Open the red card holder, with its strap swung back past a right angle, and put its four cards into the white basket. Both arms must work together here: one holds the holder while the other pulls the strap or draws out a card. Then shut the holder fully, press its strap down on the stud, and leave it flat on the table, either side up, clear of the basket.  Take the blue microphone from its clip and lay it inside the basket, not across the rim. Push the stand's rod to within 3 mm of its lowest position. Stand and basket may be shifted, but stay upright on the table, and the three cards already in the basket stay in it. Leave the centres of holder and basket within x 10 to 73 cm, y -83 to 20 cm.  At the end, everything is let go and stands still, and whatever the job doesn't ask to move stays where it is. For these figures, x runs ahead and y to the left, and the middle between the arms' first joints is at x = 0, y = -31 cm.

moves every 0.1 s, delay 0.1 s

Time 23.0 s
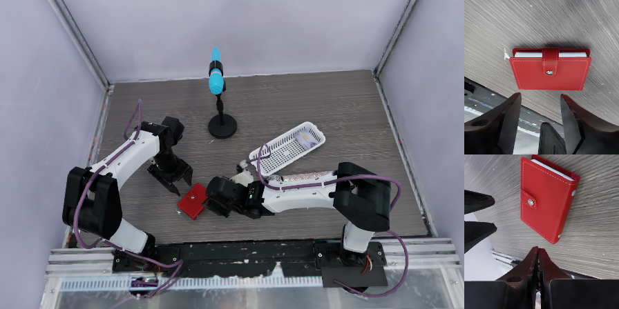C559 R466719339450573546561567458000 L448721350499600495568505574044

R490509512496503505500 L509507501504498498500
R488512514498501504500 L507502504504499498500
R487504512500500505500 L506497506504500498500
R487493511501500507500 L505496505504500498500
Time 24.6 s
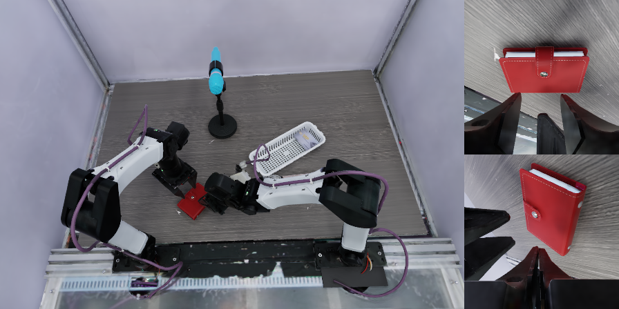C559 R463722343448573545556569454000 L451723350500600498567501574044

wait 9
R502501500
R502501500
hold
hold
hold
R500504502 L501505500500499500500
R499507503500499500500 L502511499
R497511504 L503517498500498500500
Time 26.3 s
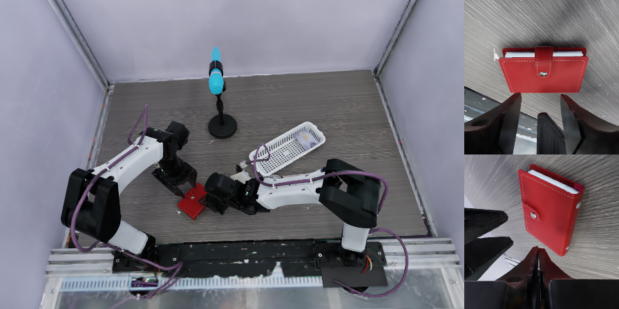C559 R463723343449573545556568454000 L451723351500600499567501574044

R496515504500497500500 L503523496
R496514504 L501523494498497501500
R496512505500497502500 L501522494497497501500
R496510504499497502500 L501521495497497501500
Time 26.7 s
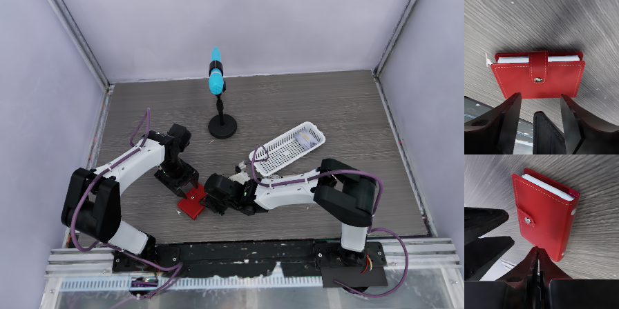C559 R463726344449573545558568455000 L452726352501600501566498575044

R495510503499497502500 L500521493497498501500
R497511501498497501500 L499519492496498501500
R498509500499498501500 L498515492496498501500
R498506500499498502500 L498514493496498501500
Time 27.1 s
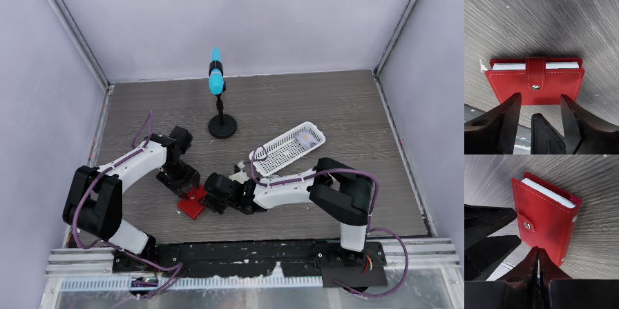C559 R462727344449573545558568455000 L453728352501600502565498576044

R499505501 L498514492496499501500
R499506501 L498517491496499501500
R500507500 L497518490496499502500
R501507500 L497519490496499502500
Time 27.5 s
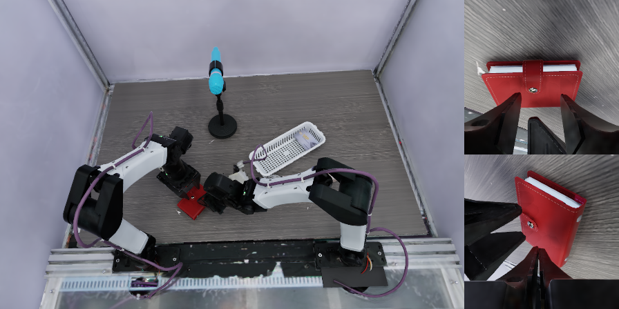C559 R461726345447572545557569456000 L453730352501600502565498576044

R502507499 L498518491496499501500
R502505498 L497516492496499501500
R501502499 L497514492496499501500
L497512492496499501500
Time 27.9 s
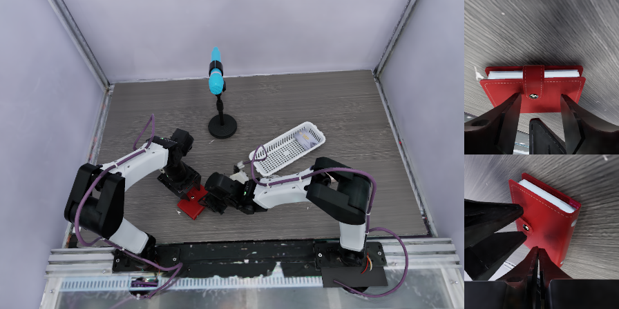C559 R462728344446573543557569456000 L453731352501600502565497576044

L497511491496499501500
L496511490495499502500
L496511490495499502500
L497510491495499502500
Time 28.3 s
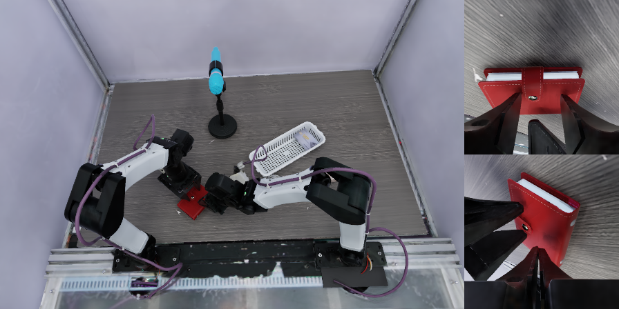C559 R462728344446573543557569456000 L453732351501600501565499576044

L498506494497499501500
L498506494497499501500
L498506494
R500500500500500500505 L498506494497499501495
L498506494497499501495
L498506494497499501490
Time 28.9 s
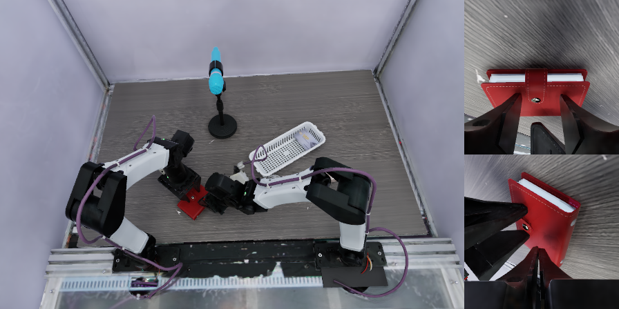C559 R462728344446573543557569456000 L452733351500600500565499576040

L499506495498499500490
L499506495498499500490
L499506495498499500490
L499506495498499501491
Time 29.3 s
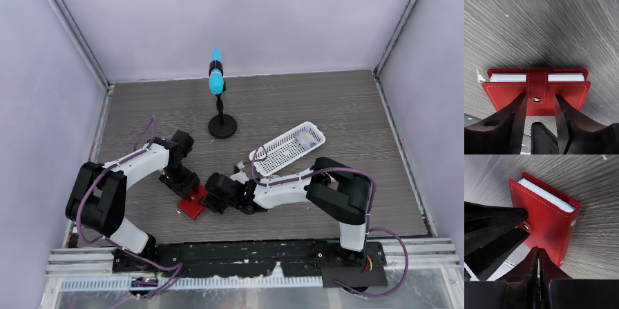C559 R462728344446573543557569456000 L452733351500600500565499576029

L498506495498499501493
L498505495
L498505495
L499505495
L499505496498499500505
L499505496
